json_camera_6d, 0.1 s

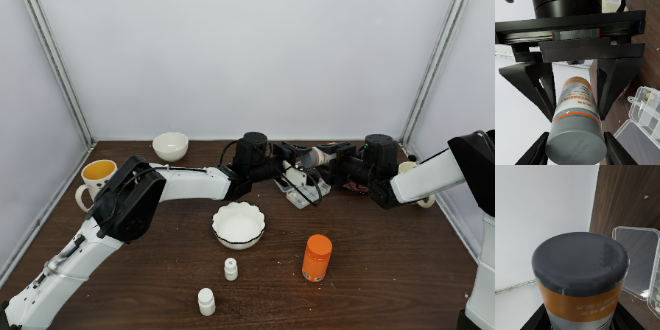R 199 -23 844, -57 -31 76, 2 92 39, 52. L 159 -17 832, 88 -20 43, -1 89 45, 50. Camera 648, 0 -78 -63
{"right": {"position": [0.199, -0.023, 0.844], "rotation": [0.821, -0.241, 0.517, 0.022, 0.919, 0.394], "gripper": 0.052}, "left": {"position": [0.159, -0.017, 0.832], "rotation": [0.473, 0.400, -0.785, -0.011, 0.894, 0.448], "gripper": 0.050}}

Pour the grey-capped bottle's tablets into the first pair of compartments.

{"right": {"position": [0.200, -0.019, 0.846], "rotation": [0.825, -0.235, 0.513, 0.025, 0.923, 0.383], "gripper": 0.086}, "left": {"position": [0.159, -0.015, 0.833], "rotation": [0.465, 0.424, -0.777, -0.030, 0.885, 0.464], "gripper": 0.009}}
